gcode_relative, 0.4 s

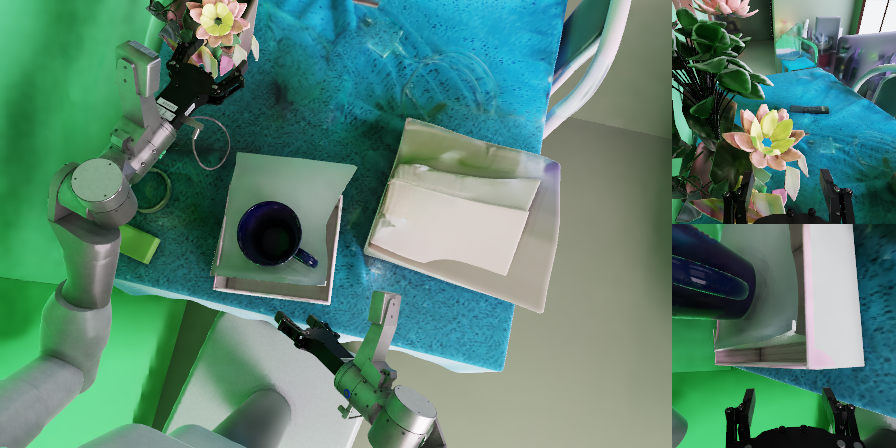R 271 -8 61, 24 79 -56, 19 -60 -77, 70. L 575 241 262, 96 -11 -24, -12 -99 0, 70. Camera 304 -74 968, 16 8 -98, 41 -91 -1

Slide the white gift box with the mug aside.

T1 G91 G1 X-2.6 Y26.5 Z-3.7 A-0.5 B-0.9 C-1.0 S70.2
